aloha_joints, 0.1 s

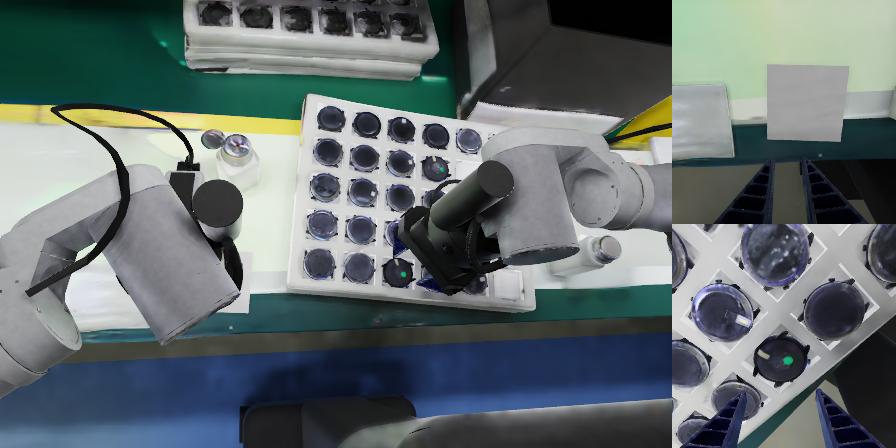R joints -68 -35 67 -115 -67 91 54, 246 -29 105, 0 0 -100, -79 -62 0, 52. L joints -9 74 -18 -141 59 88 34, 234 282 123, 15 0 -99, -1 -100 0, 22. Camera 128 217 739, 28 -20 -94, -5 -98 19
[-0.161, 1.292, -0.311, -2.467, 1.037, 1.544, 0.587, 0.21, -1.189, -0.618, 1.175, -2.015, -1.175, 1.586, 0.934, 0.51]

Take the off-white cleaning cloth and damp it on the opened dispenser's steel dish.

[-0.156, 1.282, -0.327, -2.470, 1.022, 1.546, 0.576, 0.21, -1.189, -0.618, 1.175, -2.015, -1.175, 1.586, 0.934, 0.51]
